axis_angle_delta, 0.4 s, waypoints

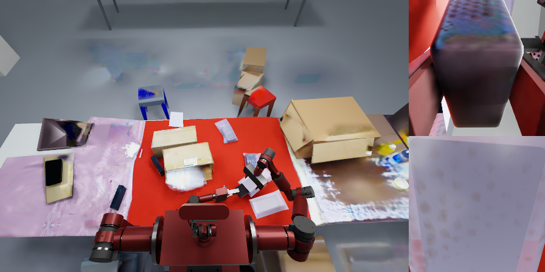R 366 -318 127, 0 0 -100, -80 -59 0, 91. L 314 -216 95, 20 -98 0, -1 0 100, 34. Camera -90 -1 1381, 55 0 -83, -1 -100 0

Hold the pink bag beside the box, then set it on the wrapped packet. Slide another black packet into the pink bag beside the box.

right position: -1.1 1.4 0.0; rotation: -0.29 0.89 0.36 0.5; gripper: 7.0
left position: 1.1 -1.6 0.1; rotation: -0.66 -0.33 0.67 0.4; gripper: 1.5
